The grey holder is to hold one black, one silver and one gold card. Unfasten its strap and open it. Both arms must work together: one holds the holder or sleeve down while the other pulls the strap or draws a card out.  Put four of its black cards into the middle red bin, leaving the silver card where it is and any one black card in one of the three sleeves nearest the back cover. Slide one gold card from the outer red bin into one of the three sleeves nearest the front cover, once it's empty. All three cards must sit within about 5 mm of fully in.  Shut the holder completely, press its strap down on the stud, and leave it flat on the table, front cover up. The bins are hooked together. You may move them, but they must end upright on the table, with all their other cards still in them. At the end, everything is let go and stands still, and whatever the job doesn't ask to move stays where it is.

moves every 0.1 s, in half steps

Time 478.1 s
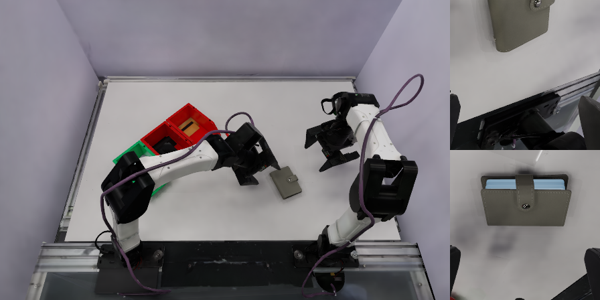C559 R576706360498600497535498406085 L537708348559577524572436527085

L511488505
L507492504
L504496501
hold
hold
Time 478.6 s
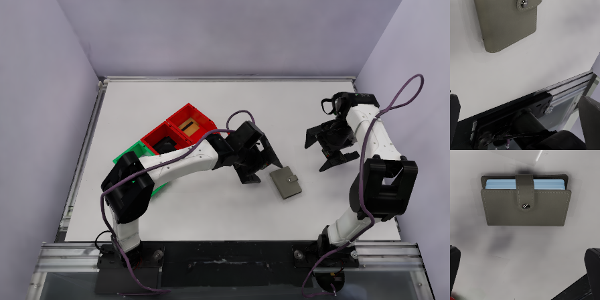C559 R576706360498600497535498406085 L539706349561575525570434527085

hold
L499504497
hold
hold
hold
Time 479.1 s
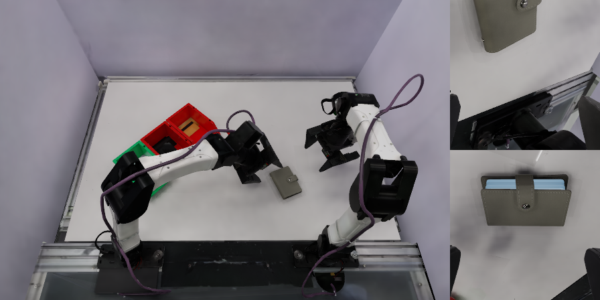C559 R576706360498600497535498406085 L539706349561575525570434527085

hold
hold
hold
hold
hold
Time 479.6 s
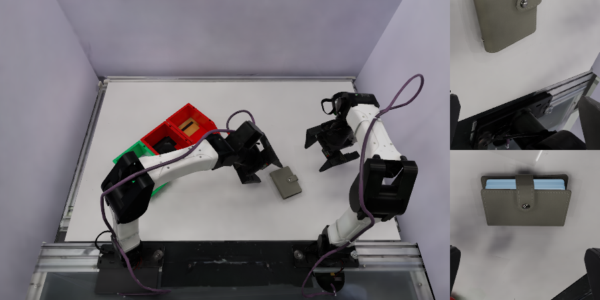C559 R576706360498600497535498406085 L539706349561575525570434527085

hold
hold
hold
hold
hold
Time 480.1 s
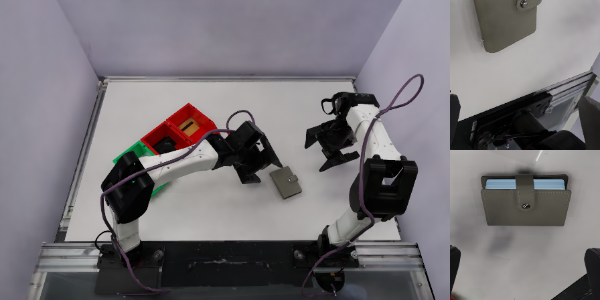C559 R576706360498600497535498406085 L539706349561575525570434527085

done
